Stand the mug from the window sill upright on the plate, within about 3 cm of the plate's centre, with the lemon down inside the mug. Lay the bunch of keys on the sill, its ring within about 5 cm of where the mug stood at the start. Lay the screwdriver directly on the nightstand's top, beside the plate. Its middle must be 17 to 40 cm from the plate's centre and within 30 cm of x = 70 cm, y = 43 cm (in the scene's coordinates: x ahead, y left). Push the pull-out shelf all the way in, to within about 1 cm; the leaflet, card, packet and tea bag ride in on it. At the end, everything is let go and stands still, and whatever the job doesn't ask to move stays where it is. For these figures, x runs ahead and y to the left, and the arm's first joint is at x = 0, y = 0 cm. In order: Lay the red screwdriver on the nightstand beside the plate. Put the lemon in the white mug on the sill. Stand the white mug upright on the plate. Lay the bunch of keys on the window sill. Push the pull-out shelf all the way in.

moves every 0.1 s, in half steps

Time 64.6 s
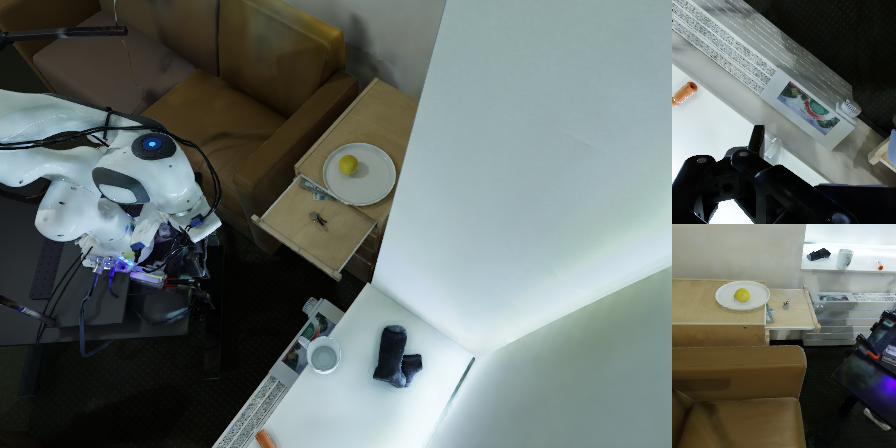C563 R428736344505598479504521598088e309656391

R506516476502506499468
R513534453503514497468
R519550429503520495471
R517546436503518497482
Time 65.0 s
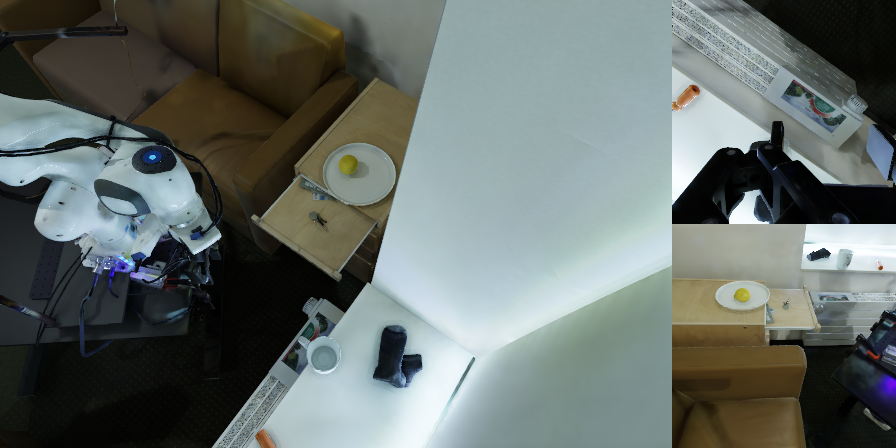C563 R429740339506598480510519598060e312656390

R520548434503518497491
R523548431502520496500
R529550422503522495500
R523538434502518496500
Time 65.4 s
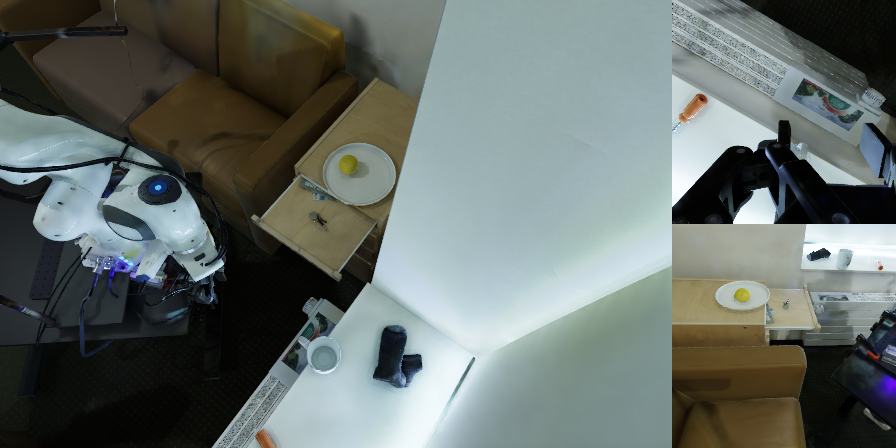C563 R431748330507598481518517597056e319654388

R525540430503518497500
R530540426502520496500
R533544418503524495500
R529536434505520496500
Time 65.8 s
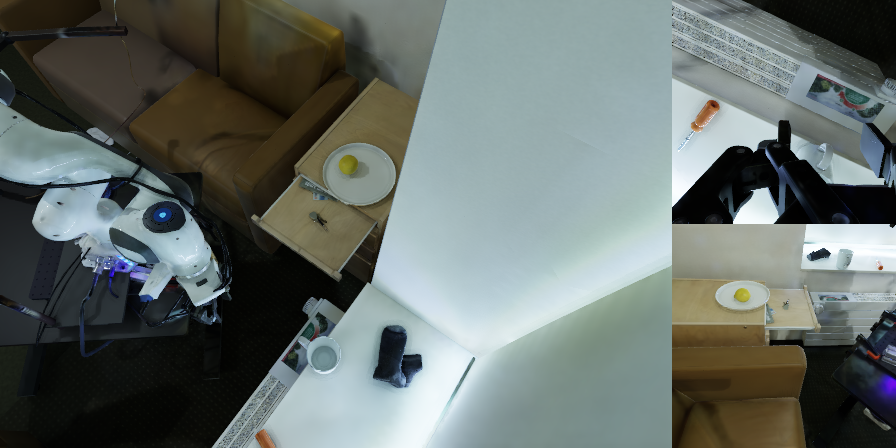C563 R433754320508598481527516595056e327653385

R531540430505520496500
R534542428503520495500
R535548417503524495500
R529538432502520496500
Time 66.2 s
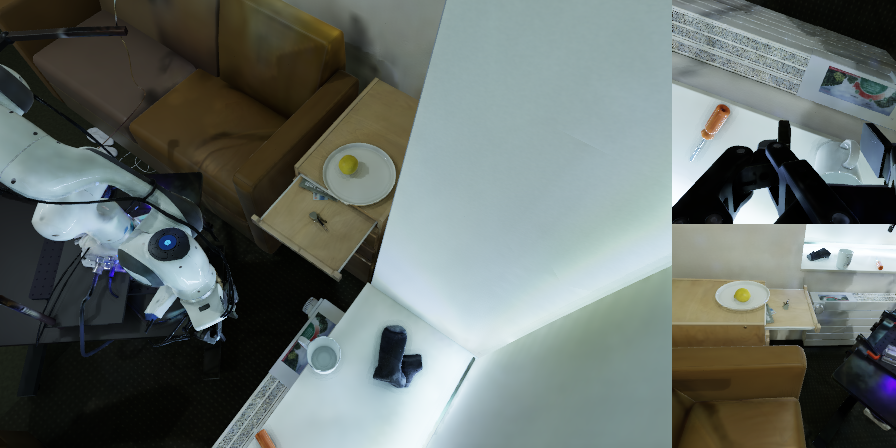C563 R436761311509598482536513592056e337652382

R531540428502520496500
R534542425502520496500
R533548415503522495500
R528540427502518496500
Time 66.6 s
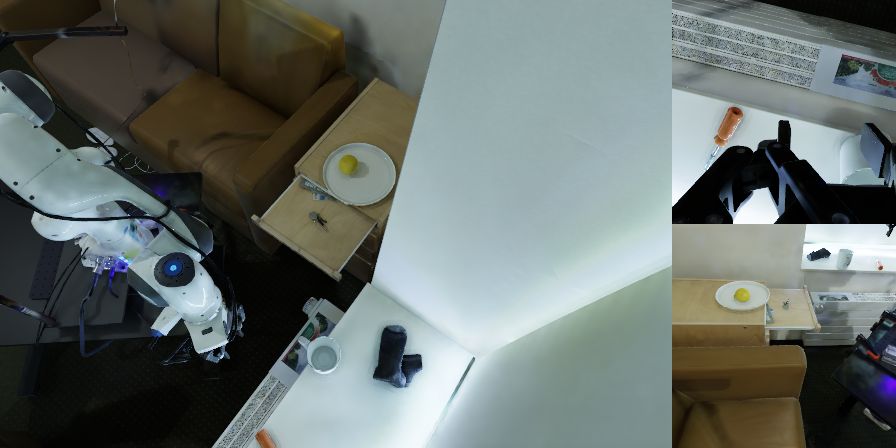C563 R438766303510598483544511589056e345653379

R530544423502518496500
R532546419502518496500
R534550412501518494500
R528540424500514497500
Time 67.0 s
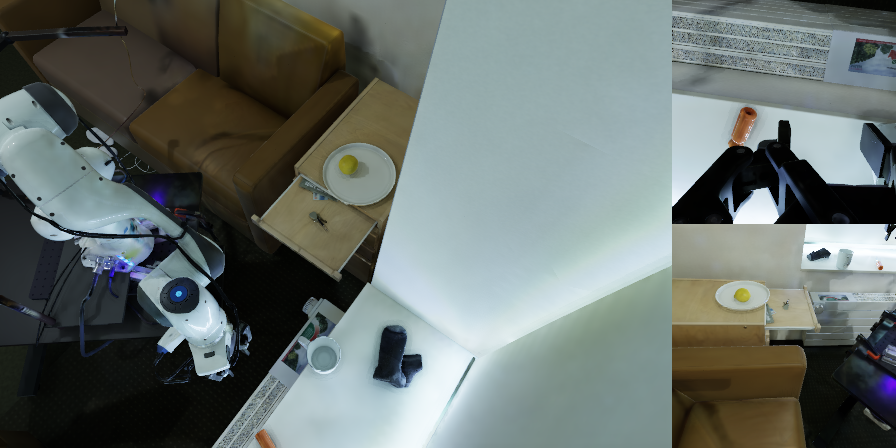C563 R441773294511598483553509584056e355656375

R529542422499514496500
R532544419501516494500
R532550411501518494500
R528542424499514496500
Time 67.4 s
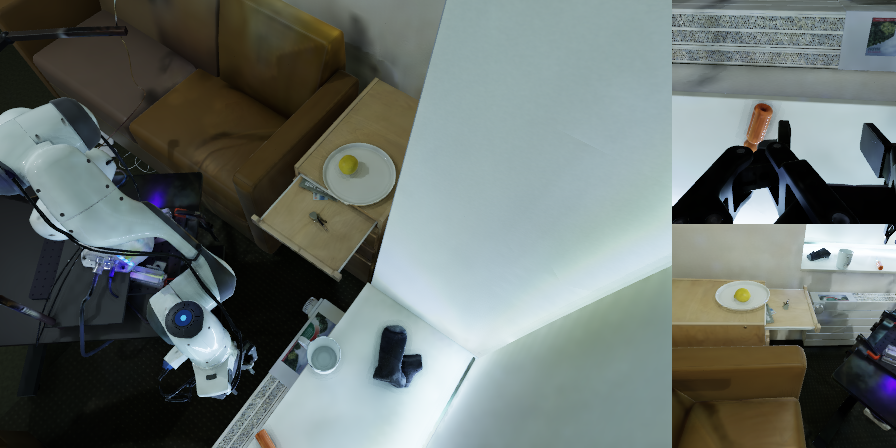C563 R444780283512598482562507578056e366660371

R531546422499514496500
R536548421501514494500
R538552414499516493500
R532542426501512494500
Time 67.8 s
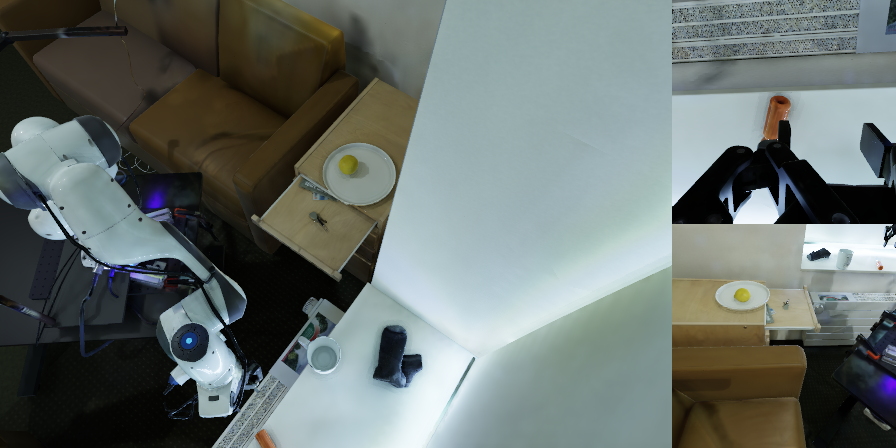C563 R446786275513597481568505574056e373665366

R533546423501514494500
R537548420499514493500
R539550416499516493500
R535544427499514493500
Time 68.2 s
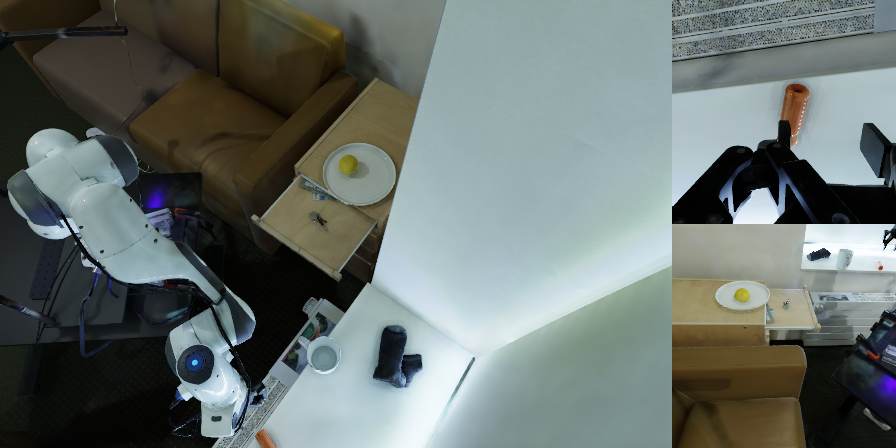C563 R448794264513597480574504567056e381672360

R535542432499512493500
R533536439499512493500
R532530445499512493500
R529526450499510493500
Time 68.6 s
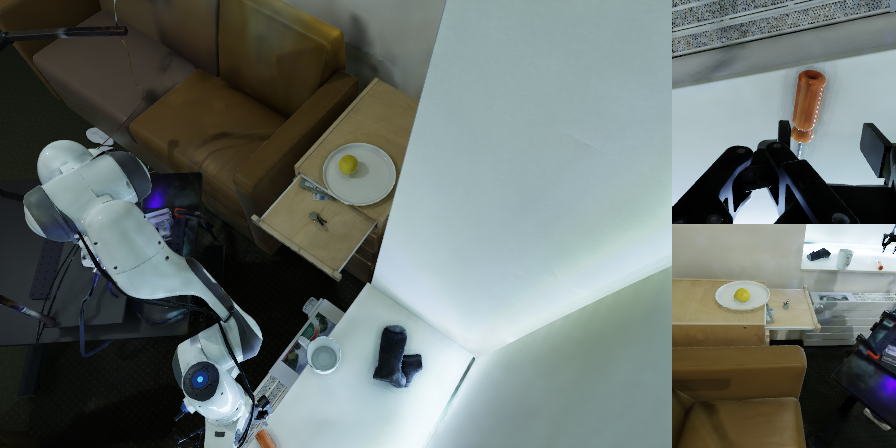C563 R450799257514597479577503564056e385678356

R527522457501510494500
R525518464501508494500
R523516468501508494500
R523514471501508494500
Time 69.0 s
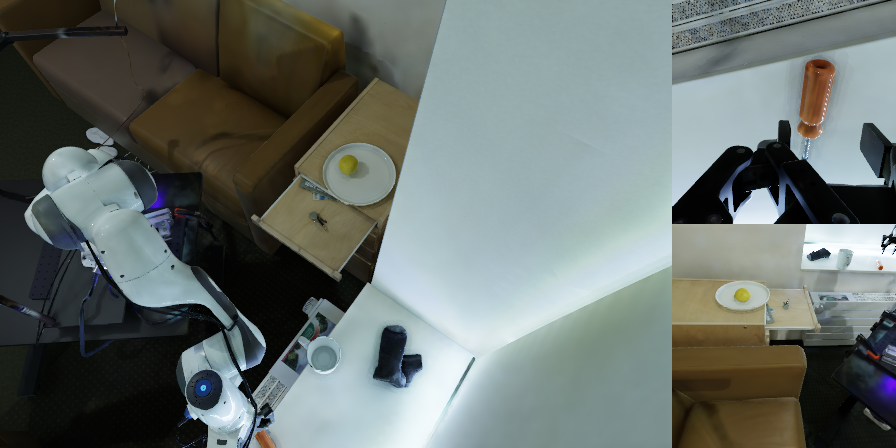C563 R452801254514597478579503562056e387681353

R521512472501508494500
R521512472501508494500
R519510476501506494500
R517508480501504494500
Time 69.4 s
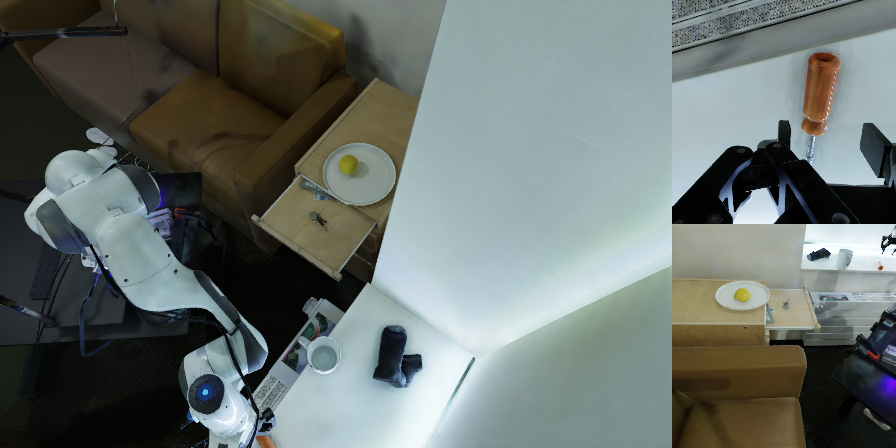C563 R453803251514596477580502560056e388683352

R517506483502504496500
R516502484502504496500
R515502487
R514502488
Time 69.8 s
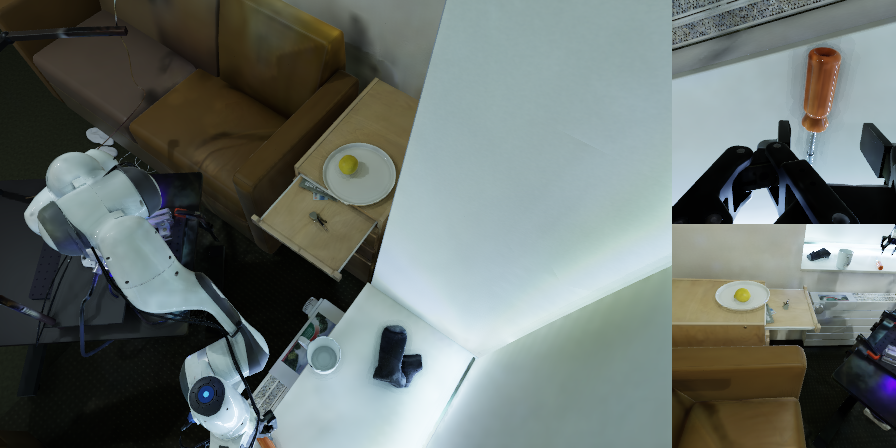C563 R453803250515596477581501559056e388684351

R511502491
R506502495
hold
hold
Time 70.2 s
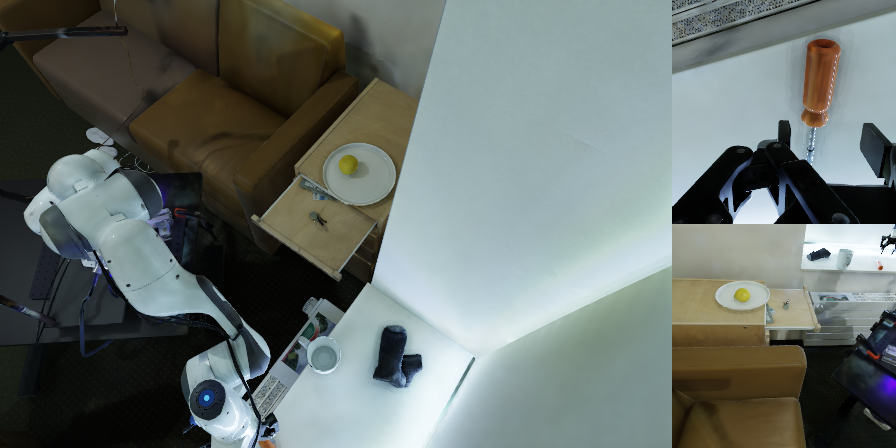C563 R455803249516596477581500558056e388686350

hold
hold
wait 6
R500528503
R501554504
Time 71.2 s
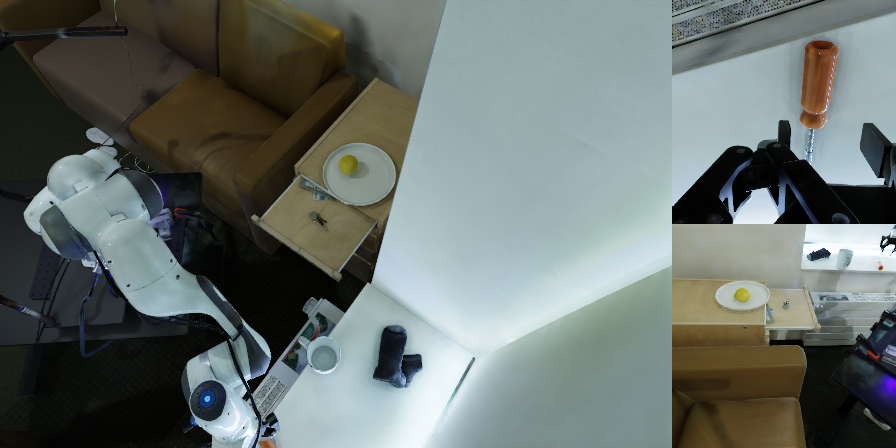C563 R455804249516596478581500558056e389686350

R503572503
R503562497
R505556488
R510546481495500497500
